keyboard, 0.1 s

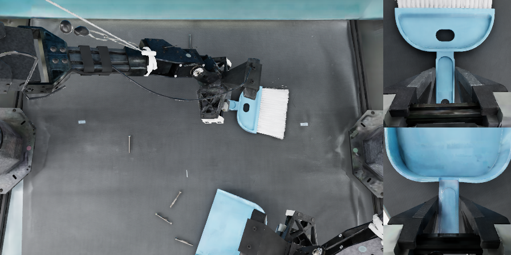R 164 757 -36, -19 98 8, 34 -1 94, 23. L 79 800 299, 41 91 -7, -15 0 -99, 25. Camera 815, -1 96 28, 100 1 0

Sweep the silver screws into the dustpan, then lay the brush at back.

R> x23 L> r10 s1 x25
